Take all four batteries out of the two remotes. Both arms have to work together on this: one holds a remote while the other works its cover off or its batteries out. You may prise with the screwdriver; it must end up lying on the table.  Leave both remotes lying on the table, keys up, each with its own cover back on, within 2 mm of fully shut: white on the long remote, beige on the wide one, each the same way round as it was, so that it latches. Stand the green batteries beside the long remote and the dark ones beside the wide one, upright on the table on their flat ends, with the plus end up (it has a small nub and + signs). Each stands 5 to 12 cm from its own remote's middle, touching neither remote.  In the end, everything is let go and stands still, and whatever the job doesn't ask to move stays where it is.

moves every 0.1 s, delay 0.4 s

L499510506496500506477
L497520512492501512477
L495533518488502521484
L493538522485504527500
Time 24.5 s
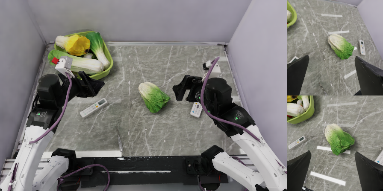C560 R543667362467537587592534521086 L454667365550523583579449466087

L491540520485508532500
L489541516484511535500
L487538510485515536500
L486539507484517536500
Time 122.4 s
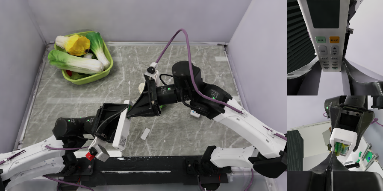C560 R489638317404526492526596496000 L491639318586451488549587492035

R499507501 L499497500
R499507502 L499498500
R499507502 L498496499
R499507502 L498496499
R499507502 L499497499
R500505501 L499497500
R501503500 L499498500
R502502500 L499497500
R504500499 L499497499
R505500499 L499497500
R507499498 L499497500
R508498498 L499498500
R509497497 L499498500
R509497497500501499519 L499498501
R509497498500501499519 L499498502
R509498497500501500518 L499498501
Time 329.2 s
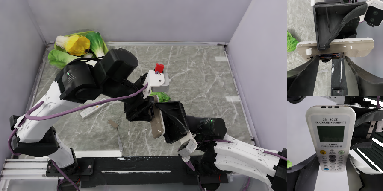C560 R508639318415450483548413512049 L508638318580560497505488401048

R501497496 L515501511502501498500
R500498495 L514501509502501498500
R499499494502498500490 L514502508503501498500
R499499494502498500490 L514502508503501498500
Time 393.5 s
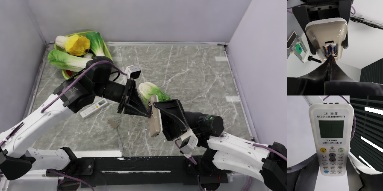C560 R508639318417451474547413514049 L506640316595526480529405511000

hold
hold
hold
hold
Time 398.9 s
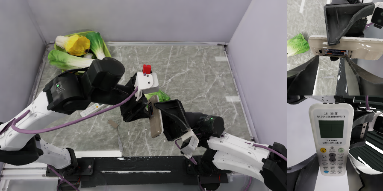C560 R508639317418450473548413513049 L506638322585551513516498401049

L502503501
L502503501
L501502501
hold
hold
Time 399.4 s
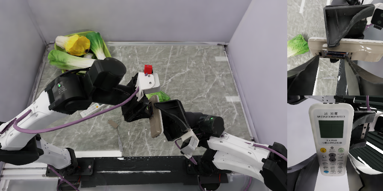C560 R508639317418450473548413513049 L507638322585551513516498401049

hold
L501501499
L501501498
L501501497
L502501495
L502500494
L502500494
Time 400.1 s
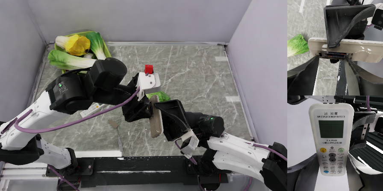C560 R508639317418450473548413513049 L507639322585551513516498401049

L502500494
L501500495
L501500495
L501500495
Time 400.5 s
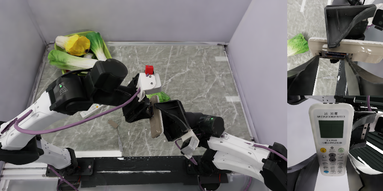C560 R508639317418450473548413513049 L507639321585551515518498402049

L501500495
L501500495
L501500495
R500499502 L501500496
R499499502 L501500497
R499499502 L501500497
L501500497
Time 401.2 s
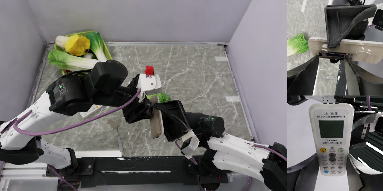C560 R508639317418451472548413513049 L507639321584551515518499402049

R500498502 L501500497
R500498502 L501500498
R500499502 L501500498
R500499502 L501500498
R500499502 L501500498
R500498502 L501500498
L501500498
L500500498
hold
R500498501
L501500498
L500500497
R501498500 L500500497
R501498500 L500500497
R501498500 L500500498
L500500498
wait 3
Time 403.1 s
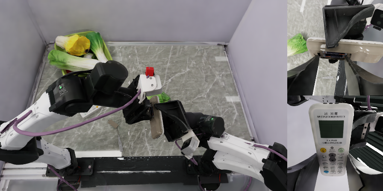C560 R508639317418451472548413513049 L507639320585551514518498402049

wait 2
L502501500
L504502500
L506503500
L507504500
L509505500
L511505499
L513506499
L514507499
L514508500
L512509500
R499501502 L511508500
R499501502 L511507500
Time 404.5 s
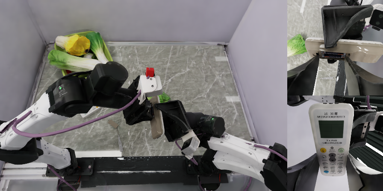C560 R509638316418450471548413512049 L508638319585551514517498402049

R499501502 L512508501
L512508501
L511507500
L510507500
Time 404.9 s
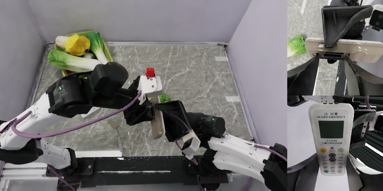C560 R509638316418450471549413512049 L508638319585550515518499402049

L510507500
R499501502 L511507500
L511508501
L511508501
L511507500
R499501501 L511508500499501501495
R499501501 L511508499499502501495
R499501501 L512507499498502501500
R499501502 L512507499498503501500
R499501502 L512507498497504500500
R499501502 L512506496497505500500
R499501501 L512506496497504500500
R499501501 L512506496497504500500
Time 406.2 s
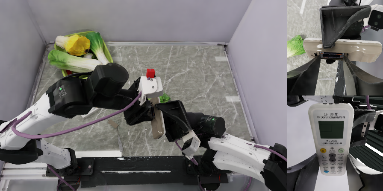C560 R509638316418450471549413512049 L509638319585550514517498401043

R499501501 L512506497497504500500
R499501502 L512506497497504500500
R499501502 L512506497497504500500
R499501502 L512506497497504500500
R498501501 L512506497497504500500
R498501501 L511506497497504500500
R499501501 L511506497497504500500
R499501503 L511506497497504500500
R499501503 L511506497497504500500
R499501502 L511506497497504500500
R499501501 L511506497497504500500
R499501501 L512506497497505500500
R499501501 L512506497497506500500
R499501502 L513507497496506500500
R499501502 L513507497496507500500
R499501502 L513507497496507500500
R498501501 L513507497497506500500
R498501501 L513506497498506500500
R499501502 L513506497498505500500
R499501503 L513506497498505500500
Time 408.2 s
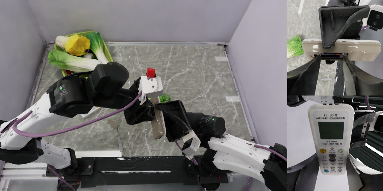C560 R509638316418450471549414512049 L509638318586550512516497401043

R499501503 L513506497498505500500
R498501501 L513506497498505500500
R498501501 L513506497498505500500
R498501502 L513506497498505500500
R499501503 L513506497498505500500
R499501503 L513506497498505500500
R499501502 L513506497498505500500
R498501502 L513506497498505500500
R498501501 L513506496498505500494
R499501502 L513506495498505500494
R499501502 L513506493498505500500
R499502502 L513506492498504500500
R498502501 L513506491499504500500
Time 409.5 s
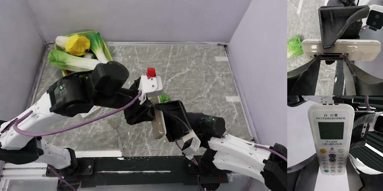C560 R509638316418450471549414512049 L509638318586550511515496401042

R498502501 L513506490499504500500
R498502502 L512506491498504500507
R498503503 L512508491498504501500
R498503503 L511509492497504501500
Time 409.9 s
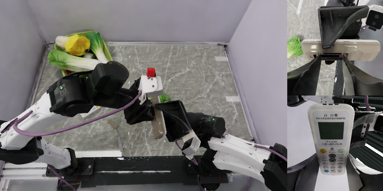C560 R509638316418450471549414512049 L509638318586550511515496401041

R498503503 L511509492497504501500
R497503503 L511509492497504501500
R497503503 L512510492497504502500
R497503502 L512510493497504502500
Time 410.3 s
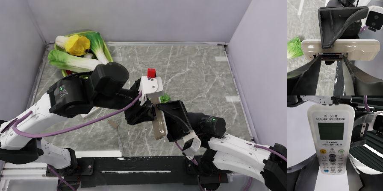C560 R509637316419449471550414511049 L509637318586549512515497401041

R497503503 L512510493497504502500
R497503503 L511508492497504501500
R497503503 L511508492497504501500
R497503503 L510508492497504501500
R497503503 L511508492497504501500
R497503503 L511509492497504501500
R497503503 L511509492497504502500
R497503503 L510509492498502502500
R497503503 L510508492499501502500
R497503503 L508507491500499502500
R497503503 L508507491500498502500
R497504503 L507507492500497502500
R497504504 L507508493500497503500
R497504504 L507509493500496503500
R497504504 L507509494501496503500
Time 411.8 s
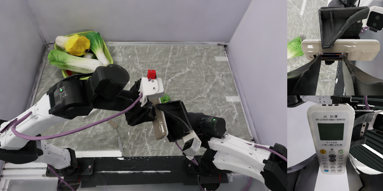C560 R510637315419449470550414511049 L509637318586549515517499402041

R496504504498501498490 L505508493501495503500
R496504504498501498490 L506509494501495503500
R496504505498501498490 L505508494501495503500
R496505506498501498490 L504508494501494503500
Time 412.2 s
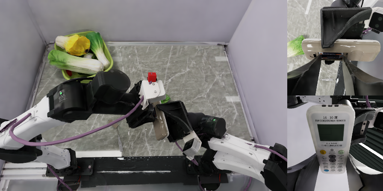C560 R510637315419449470550414511049 L509637317585549521522503403041

R496505505498501498490 L503508494501494504500
R496505505498501498490 L503508495501494504500
R496505505498501498490 L503508495500496504500
R496505506498501498490 L503508495499498503500
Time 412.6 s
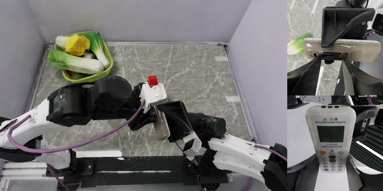C560 R510637315420449470551414511049 L509637317582548529530507405041

R496505506498501497490 L503509495498499503500
R496505506498501498490 L504509495497500503500
R496506506498501498490 L504509495497501502500
R497506505498501498490 L504509495497501502500
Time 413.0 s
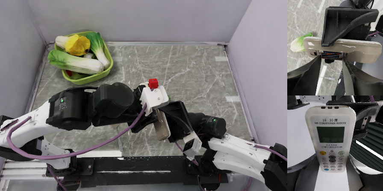C560 R510637315420449469551414511049 L509636316580548535534511407041

R497506505498501498490 L504508495497502502500
R496506505497501497490 L504508495497502502500
R496506506498501497490 L504508495497502502500
R497505505498501498490 L504508495497502502500
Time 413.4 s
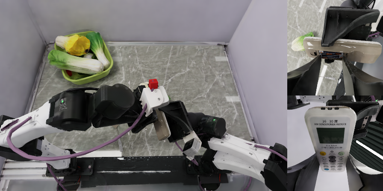C560 R510637315420449470550414511049 L509637316580548537536511407041

R497505505498501498490 L504508495497502502500
R497505505498501498490 L504508495497502502500
R497505505498501498490 L504508495497502502500
R497505505498501498490 L504508495497502502500
R497505505498501498490 L504508495497502502500
R497505505498501498490 L503506494499499503500
R497505505498501498490 L501505493500496503500
R497505505498501498490 L501504493501494503500
R497505505498501498490 L500503493502493503500
R497505505498502498490 L500503493502493502500
R497505505498502498490 L500502493502493502500
R497505505498501498490 L501502493501495501500
R498504505498502498490 L502502493
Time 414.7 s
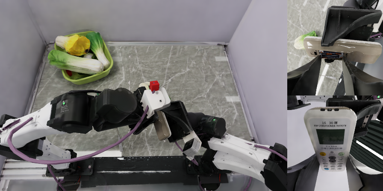C560 R509637315420449469550414511049 L509637316577548542540514410040

R498504505 L502502494
R498504505 L502502494497502500500
R498504505 L503502493497502500500
R499504505 L503502493497503500500
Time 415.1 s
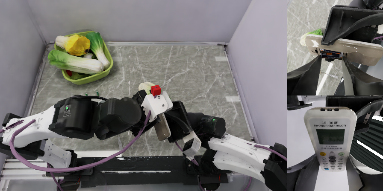C560 R509637315419449469550414511049 L508636316572547550547519414040

R499503504 L504501493497503500500
R499502504 L504500492497503499500
R499502504 L504500492497503499500
R500502504 L504500492497503499500
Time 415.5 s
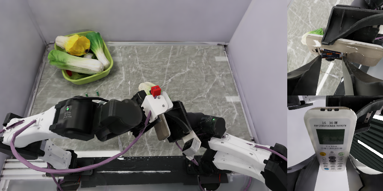C560 R509637315419450470549414512049 L508637316571548552548520415040

R500502504 L504500492497503499500
R500502504 L504500492497503499500
R500502503 L504500492497503499500
R500502503 L504500492497503499500
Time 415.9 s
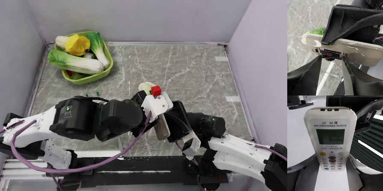C560 R509638315419450470549413512049 L508637316571548552549520415040

R500502503 L504500492497503499500
R500502503 L505500492497504499500
R500501503 L505500492497504499500
R500501503 L499499500497504499514
R500501503 L494498507497504499508
R500502503 L490496506494508498506
R500502503 L489495501493514498500
L485492497492520498500
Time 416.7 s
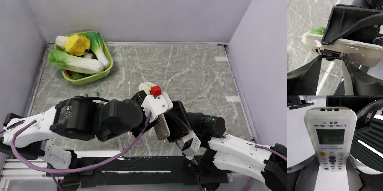C560 R509638315418450470548413512049 L508637316570548552549520415040

R501500499 L482488495493524498500
R502500497 L482487496504527503472
R502499490504498501490 L479487504517526507472
R504497486505498501490 L479486507528525510480
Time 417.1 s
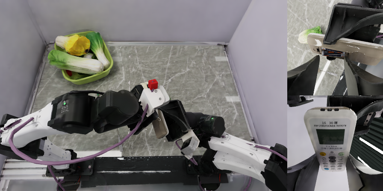C560 R508638317417450473548413513049 L506638318573551545545514412047

R504497486504499501490 L481487512534524511500
R503499489 L482491518538521513500
R499503493500500499490 L483495520540521515500
R496506498498501497490 L483495520541520515500
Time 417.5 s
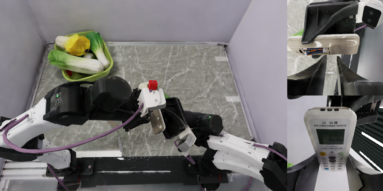C560 R507639321416450479547413515049 L506637313581555520518510402020

R496507500497502497490 L482493520542521515500
R497506499497502498490 L481492520543520514500
R497505499497502498490 L481490522543520514500
R496506499497502498490 L481490524543519514500
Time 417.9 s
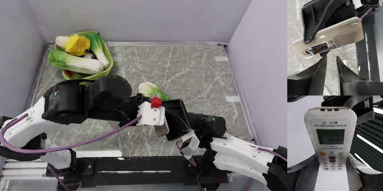C560 R509637318417449478549414511049 L506637313579560514487539409019

R496506500497502498490 L481490525543519514500
R497505500498502498490 L482490525542518513500
R497505499 L482489524540517513500
R498504499 L482490523537515512500
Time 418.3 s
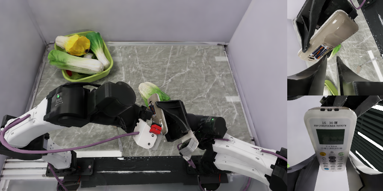C560 R509637318416450481549414511049 L506638313576564513463558427019

R499502498 L482492523534513511500
R500501498 L489497523528508509500
R500501498 L496501523523504507500
R501500498 L494496521518501504500
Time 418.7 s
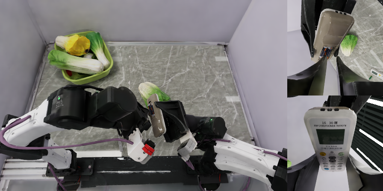C560 R508638318415451484548413512049 L506637314572567515443571457019

L493490520514499501500
L491487519512497499500
L490487519511496499500
L490488519510495498500
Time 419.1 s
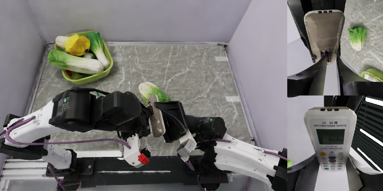C560 R508639318414451484548413512049 L507640315568571518432570478019

L490488519510495498500
L490489517509495498500
L490490513507496499500
L491492510505496499500
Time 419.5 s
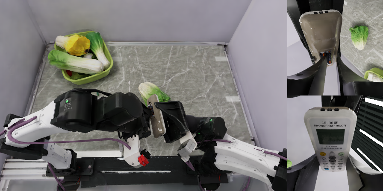C560 R508638318414451484548413512049 L507640315568571518431570482019

L493494507502497499500
L495497504
L498499502
hold
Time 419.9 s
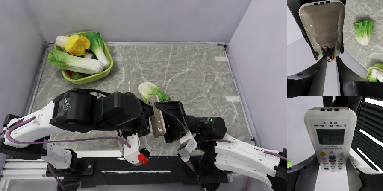C560 R508638318414451484548413512049 L506638318568569524432572486019

hold
hold
hold
hold
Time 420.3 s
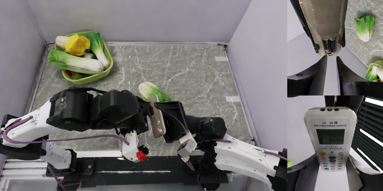C560 R508639318414451484548413512049 L505637320568568527433573486019

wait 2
L500502499
L500502499
L500502499
L501504500
L503505501
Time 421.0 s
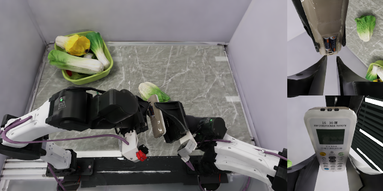C560 R508639318414451484548413512049 L505637320568568527433573486019

L504507501
L505509502
L507510501
L508507502
